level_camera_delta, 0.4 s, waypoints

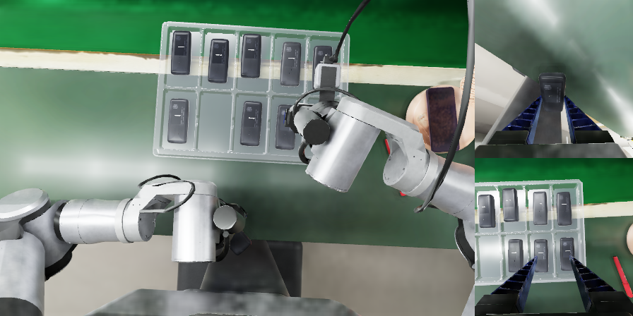R 160 751 136, 3 93 38, 100 0 -8, 67. L -21 811 -124, 13 98 -17, 75 2 66, 47. Camera 854, 0 100 5, 100 0 0

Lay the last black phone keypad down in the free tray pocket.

R500500500500500500501 L496468563494525500484
